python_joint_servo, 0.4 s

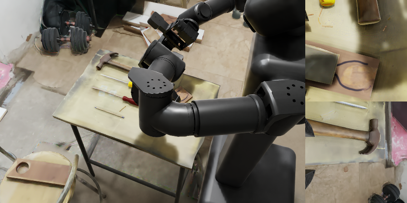R joints -36 -49 50 -125 -108 27 -80, 461 -165 91, 63 -6 -78, -8 -100 0, 49. L joints -101 26 -115 -118 58 55 -25, 340 19 37, -5 -17 -98, -96 28 0, 92. Camera 178 687 1023, 17 -54 -82, -95 -30 0
right.servo_j([-0.627, -0.861, 0.879, -2.177, -1.881, 0.465, -1.403])
right.gripper.move(0.049)
left.servo_j([-1.770, 0.449, -2.001, -2.053, 1.011, 0.966, -0.442])
left.gripper.move(0.092)

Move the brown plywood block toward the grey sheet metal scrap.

left.servo_j([-1.806, 0.440, -2.069, -2.095, 0.824, 0.842, -0.585])
left.gripper.move(0.093)
